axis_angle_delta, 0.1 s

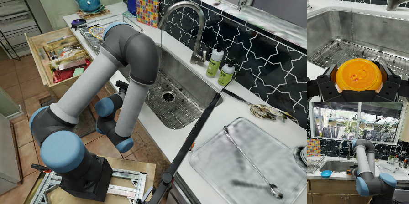R 476 -124 24, 84 -33 -43, -36 -93 0, 67. Camera -179 -315 734, 63 10 -77, 15 -99 0

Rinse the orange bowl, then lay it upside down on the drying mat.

position: 0.8 -0.6 4.7; rotation: 0.94 -0.35 -0.01 3.8; gripper: 2.7
